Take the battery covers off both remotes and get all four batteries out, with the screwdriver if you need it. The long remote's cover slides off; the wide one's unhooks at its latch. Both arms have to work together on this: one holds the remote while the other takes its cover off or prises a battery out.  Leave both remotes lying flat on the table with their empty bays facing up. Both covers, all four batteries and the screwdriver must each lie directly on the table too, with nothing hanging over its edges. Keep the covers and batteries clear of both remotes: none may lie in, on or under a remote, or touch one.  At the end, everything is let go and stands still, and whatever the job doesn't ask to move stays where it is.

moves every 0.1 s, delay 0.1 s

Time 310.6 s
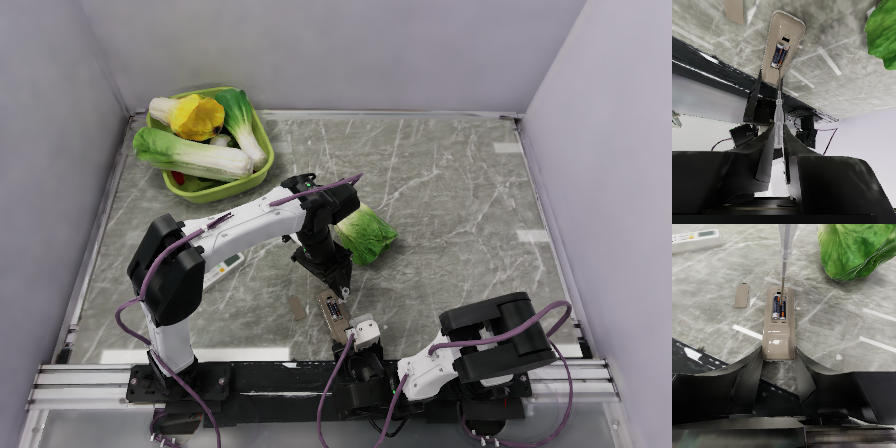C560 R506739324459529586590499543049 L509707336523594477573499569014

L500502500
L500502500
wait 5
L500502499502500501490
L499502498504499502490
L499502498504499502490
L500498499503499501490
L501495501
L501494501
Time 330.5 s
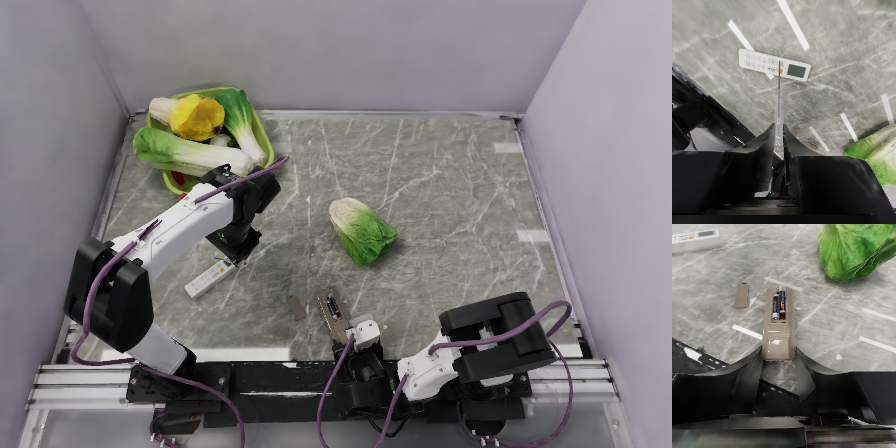C560 R506739324459529587590499543049 L453713354467593514559509581014

L455520525520498520490
L456519525520498520490
L455518525521498521490
L456517527522499521490
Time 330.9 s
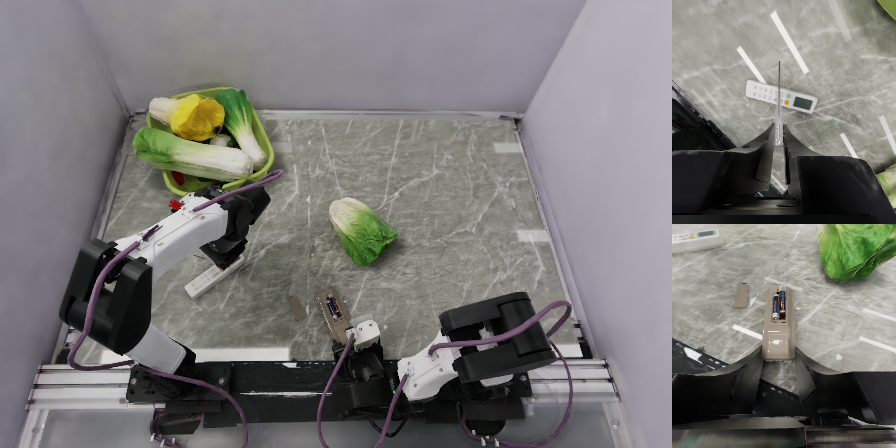C560 R506739324459529587590499543049 L440722358452585523555509583014

L457515526521499520490
L456514527522498521490
L457513527522498521490
L459513526521498521490
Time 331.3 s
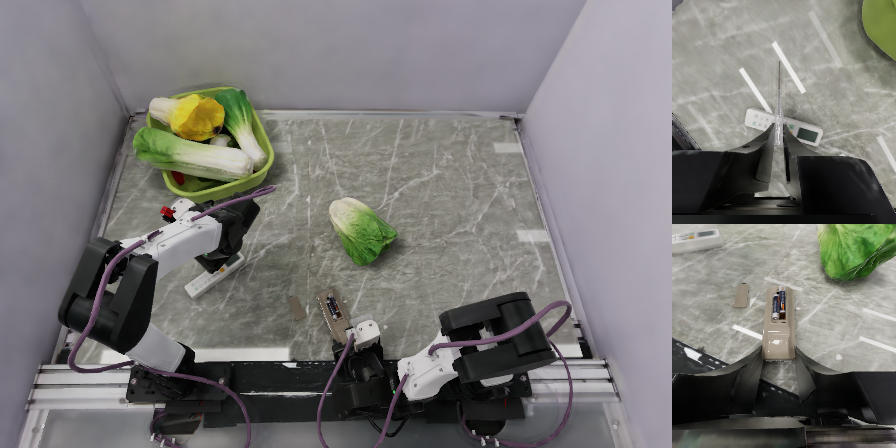C560 R506739324459529587590499543049 L431729362442575531553507584014

L468507521516498518490
L473505519515498517490
L476502517514499515490
L474504512513498515490
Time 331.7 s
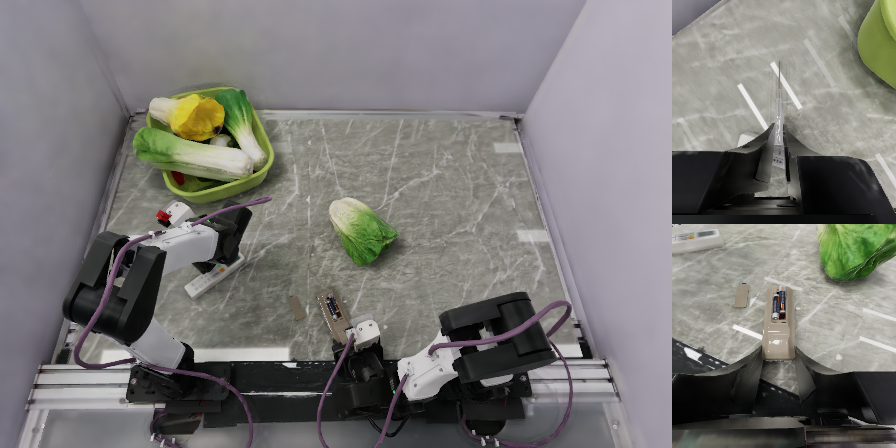C560 R506739324459529587590499543049 L424734367434565538552503585014

L475503509511497514490
L478500509510497513490
L481498507510498512490
L483497504508498511490
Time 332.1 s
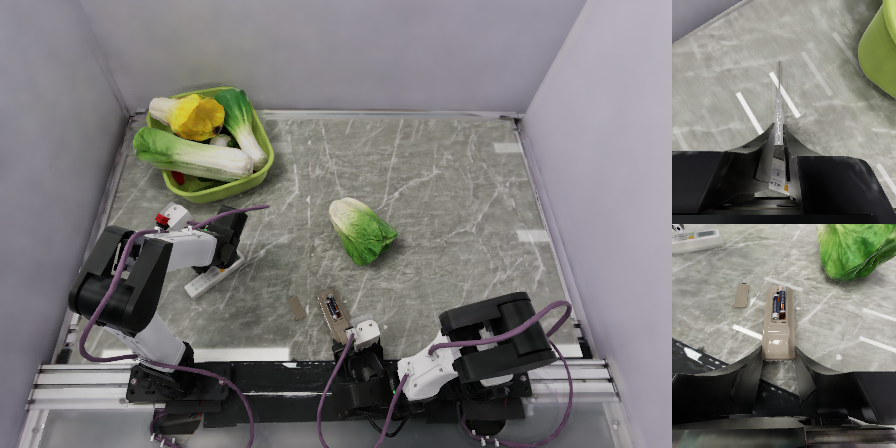C560 R506739324459529587590499543049 L419738369430559541552502586014

L486499501507497510490
L488500501506497509490
L489502499505497508490
L489501497505497508490
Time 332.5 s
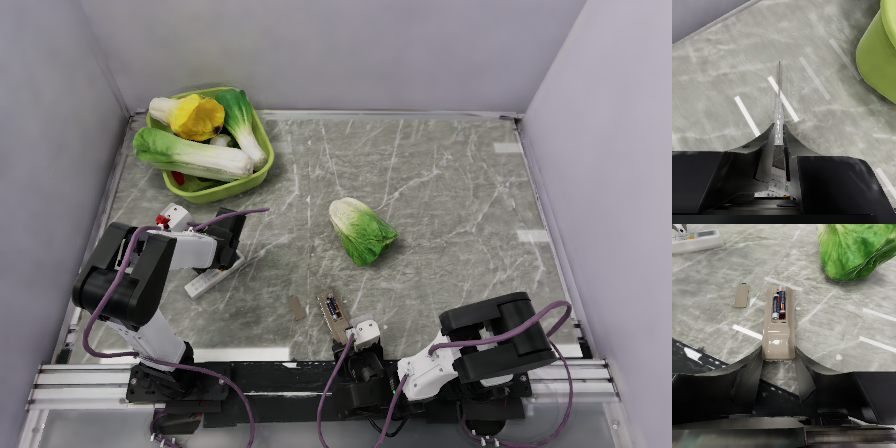C560 R506739324459529587590499543049 L418740371429556543552501585014

L489498496505497508490
L489498495504497507490
L490498494503497507490
L490498494502497507490
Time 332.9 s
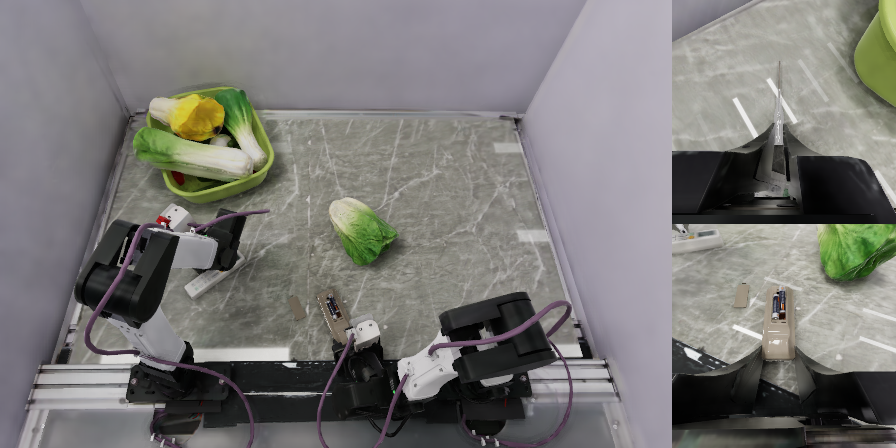C560 R506739324459529587590499543049 L418740371428555544552499586014

L490498493502497507490
L491498494502498506490
L493498495501498505490
L496498497500499503490
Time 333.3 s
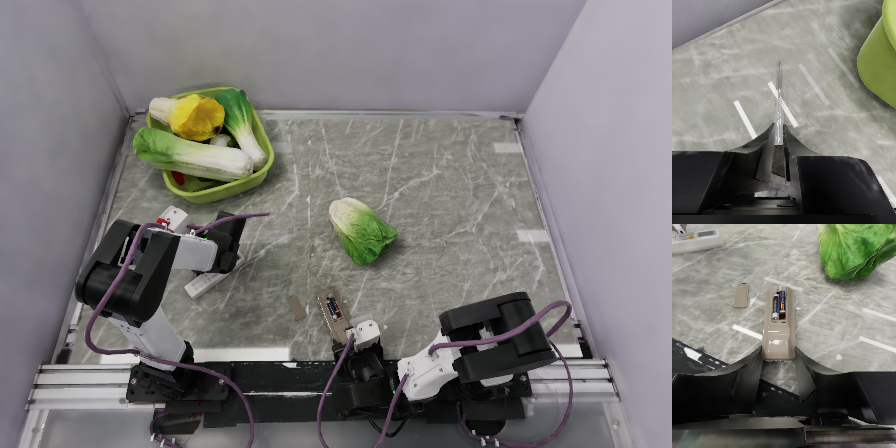C560 R506739324459529587590499543049 L416740370426551544550500586014

L498498499
hold
hold
L500499499500500500514
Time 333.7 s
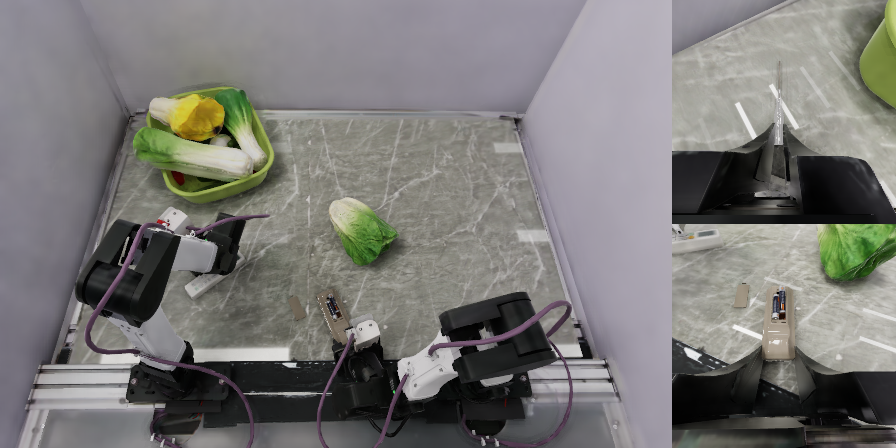C560 R506739324459529587590499543049 L415740370425550543550501587014

L500499500500500500513
L500499500500500500512
hold
hold
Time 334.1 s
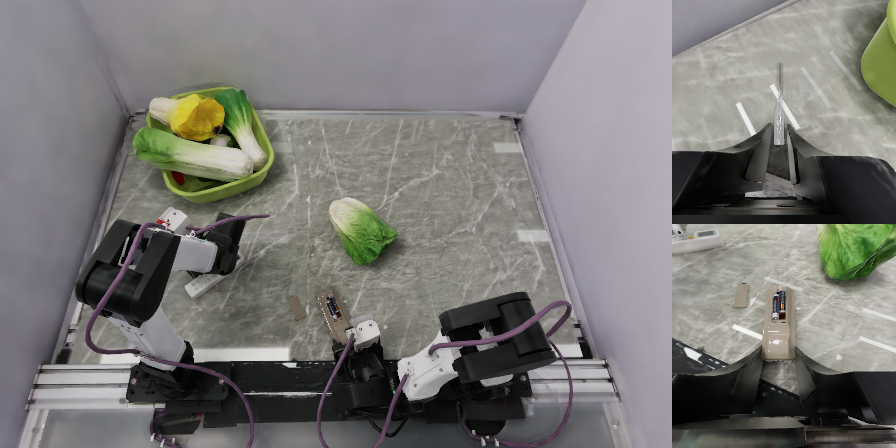C560 R506739324459529587590499543049 L415740370424549543550501587026

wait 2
L501497501
L501494501
L501492502
L501490502
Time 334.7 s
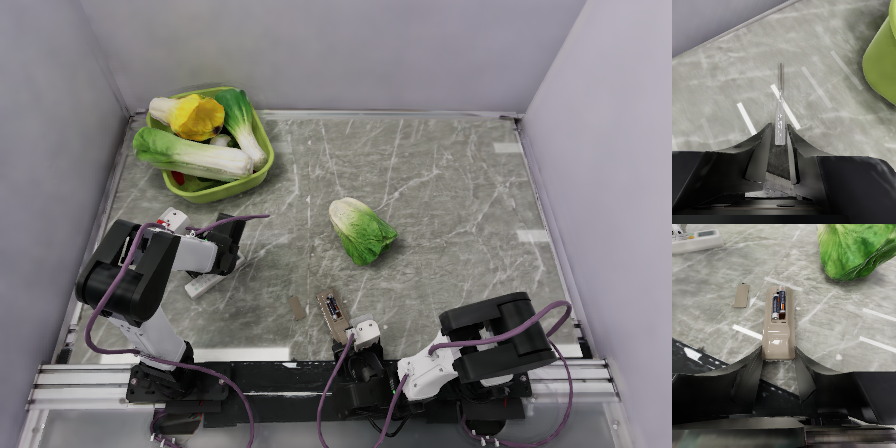C560 R506739324459529587590499543049 L415740369424550542550502587026

L502488504
L502487505
L505483506503501498500
L508480506502501498500
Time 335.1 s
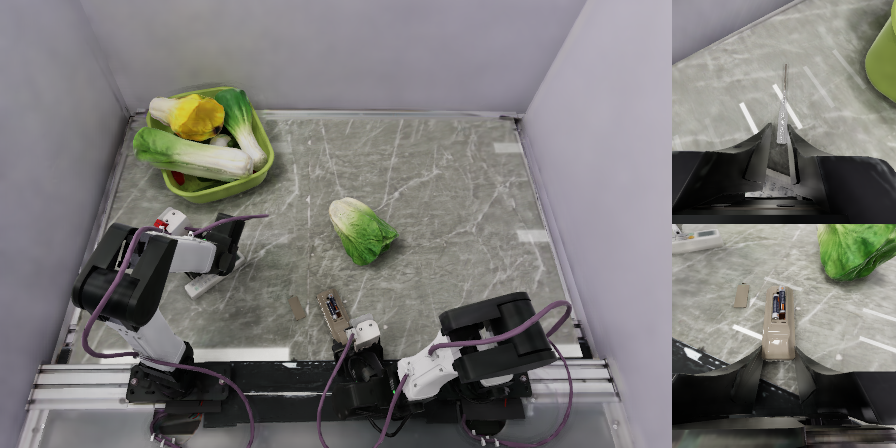C560 R506739324459529587590499543049 L414738368424550541550504587026

L511476507502502497500
L513475507502502497500
L515476505502502496500
L515477503501502496500
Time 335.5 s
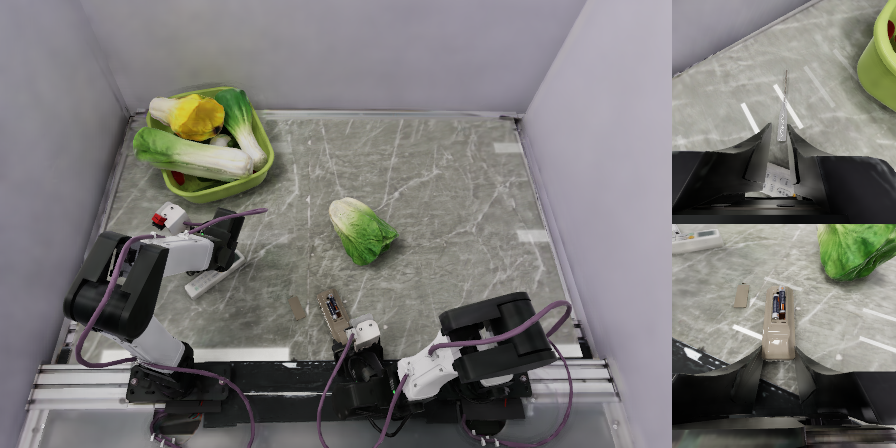C560 R506739324459529587590499543049 L416732368424550542551505586026

L527483500499504494500
L539488497497506491500
L551493493495508489500
L542497493496506489500
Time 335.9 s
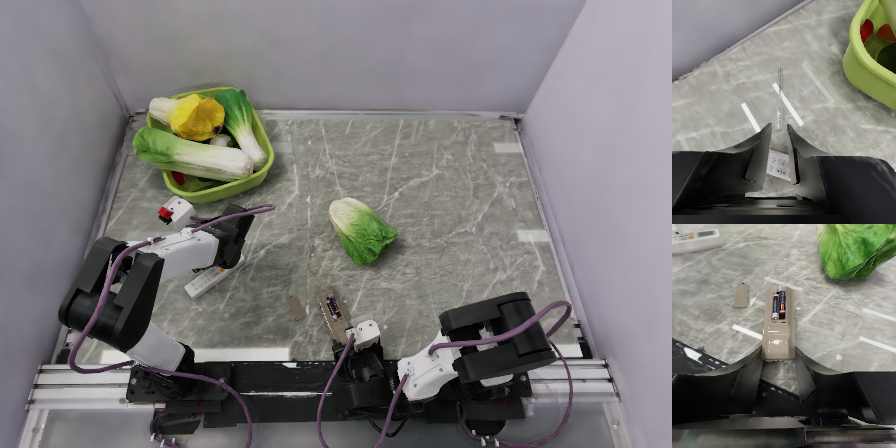C560 R506739324459529587590499543049 L422728368427552544555506583026

L541499490494505489494
L542502487493505488494
L550501487492506487495
L544502490493505489500
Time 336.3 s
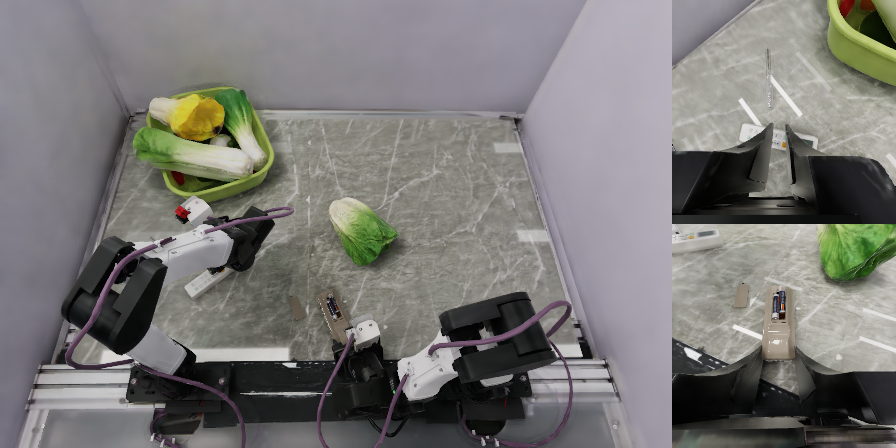C560 R506739324459529587590499543049 L435727365436560548563506577021

L543503488491504489500
L543503486490504489500
L550502485490506488500
L543502487491505490500
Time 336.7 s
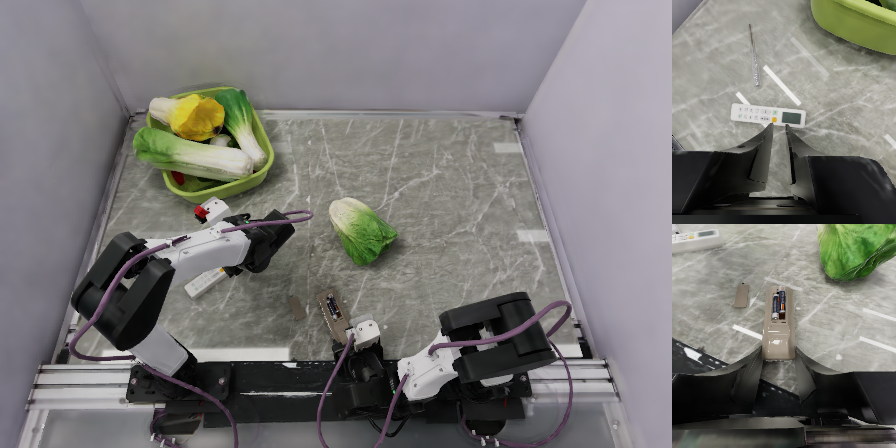C560 R506739324459529587590499543049 L445726363442566548568506573021

L543503486491505490500
L544503485490505490500
L551502484489506489500
L544501486491505490500
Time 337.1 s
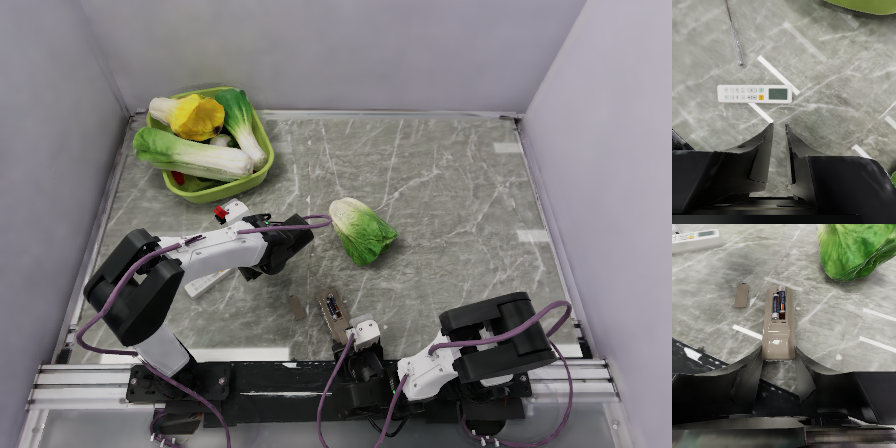C560 R506739324459529587590499543049 L457726360450573548574507567021

L543501485490504490500
L544502483489505490500
L552501482488506489500
L544501484490505490500
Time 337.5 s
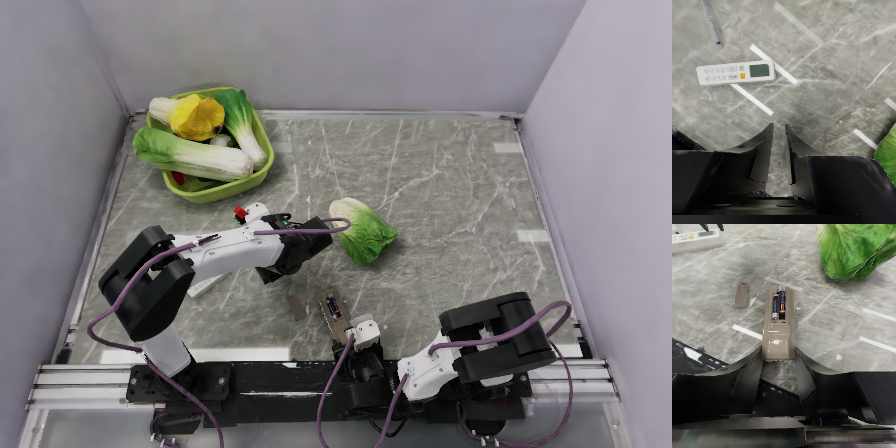C560 R506739324459529587590499543049 L468726357459579546579506561021

L544501483489505490500
L544501482488505490500
L552501481488507490500
L545501483489506491500
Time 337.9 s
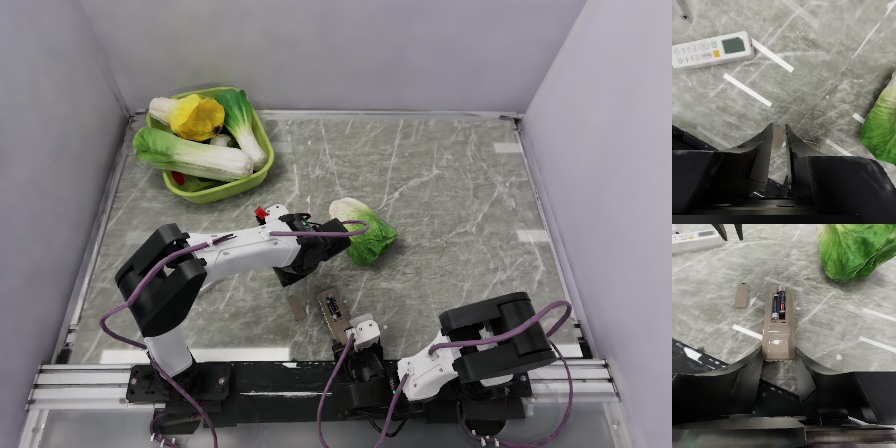C560 R506739324459529587590499543049 L482726354469585543584504554021

L542501481489506491500
L538500482489505492500
L539500483489506492500
L538500483490506493500
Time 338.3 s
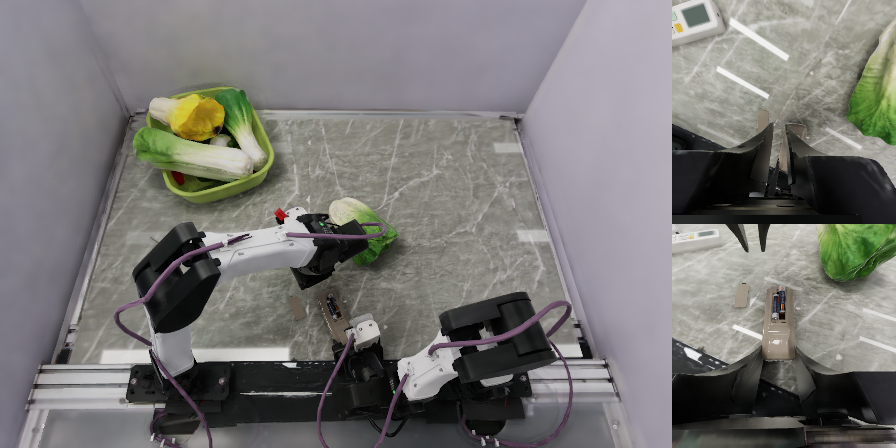C560 R506739324459529587590499543049 L492725352477589539587501549021

L532501484490505494500
L525500485491504495500
L521503487492504496500
L517505488493504496500
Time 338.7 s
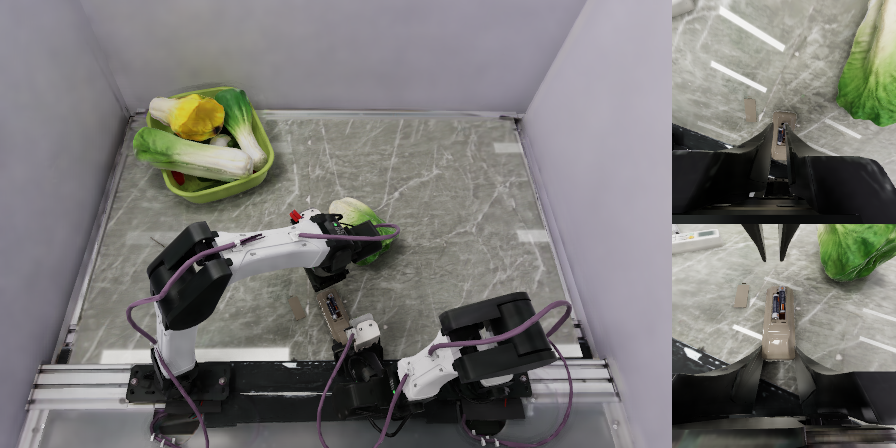C560 R506739324459529587590499543049 L498726350481591536588500547021

L516507488494503497500
L517508489494503496500
L518509490495503496500
L519509492495503495500
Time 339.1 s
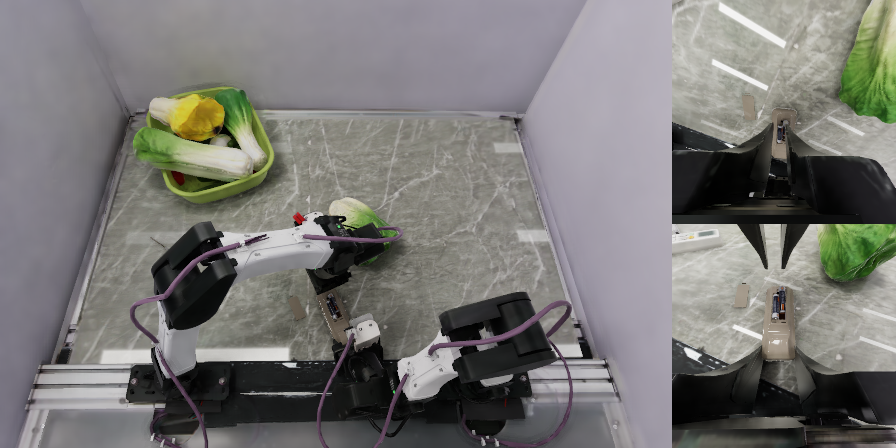C560 R506739324459529587590499543049 L499728349481592534589501545021

L517507492496503495500
L515505493496502496500
L514503493496502496500
L512503492496502497500
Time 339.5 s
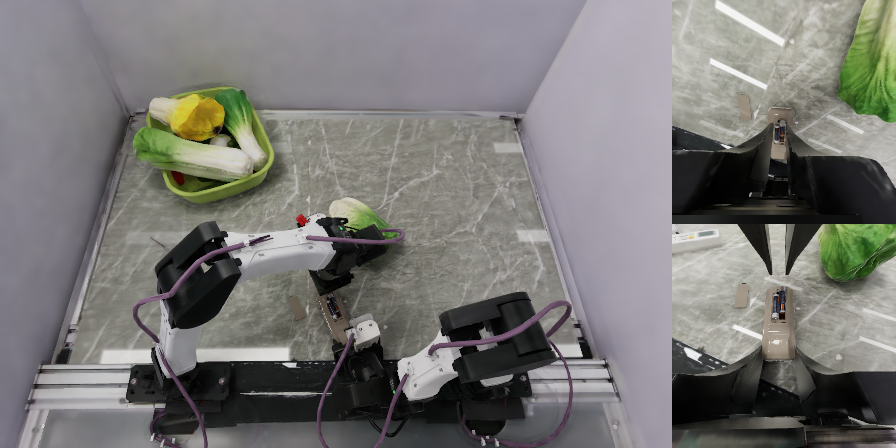C560 R506739324459529587590499543049 L500729349483593534589501545021

L512502492496502496500
L512502492496502496500
L511502494497501497500
L508501496498501498500
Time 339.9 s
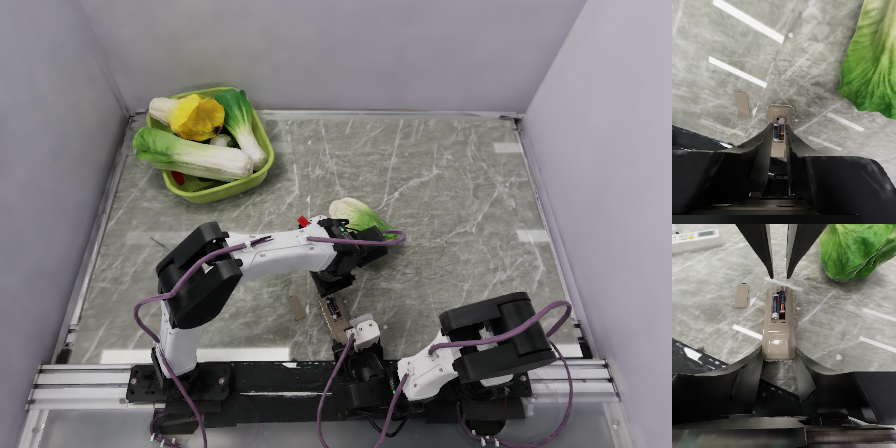C560 R506739324459529587590499543049 L502729347484593532590500544021

L506499499
L503498500
L501498501
L500499501
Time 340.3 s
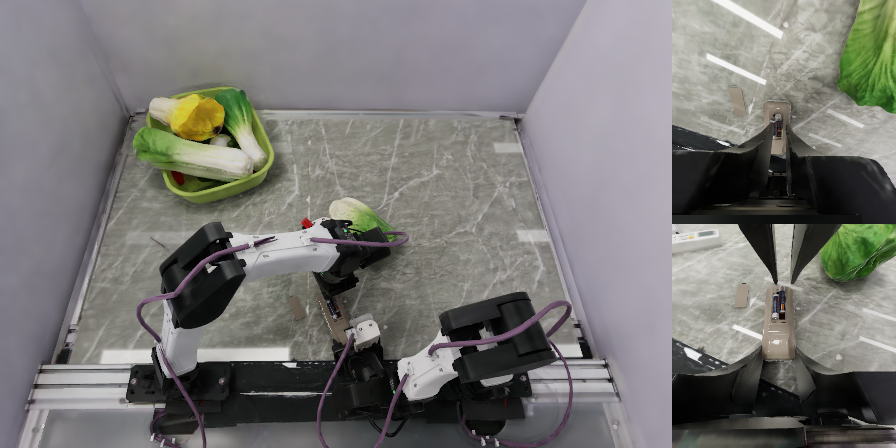C560 R506739324459529587590499543049 L504730346486594530590500543021

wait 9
L499501501
L499504501
L499506501
L499509501
L497511500501501501500
L496513499
